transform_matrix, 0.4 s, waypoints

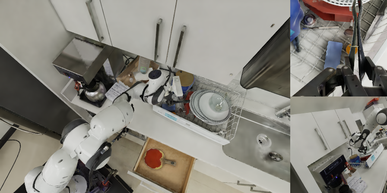R 794 -142 204, 22 -31 -92, -72 -69 6, 30. Camera 338 -293 1185, 34 29 -89, 64 -77 -1
matrix: 0.655 -0.722 0.223 0.794 -0.653 -0.689 -0.314 -0.142 0.380 0.060 -0.923 0.204; gripper: 0.030

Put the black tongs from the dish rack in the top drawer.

matrix: 0.622 -0.759 0.194 0.642 -0.695 -0.649 -0.309 -0.233 0.361 0.057 -0.931 0.191; gripper: 0.000
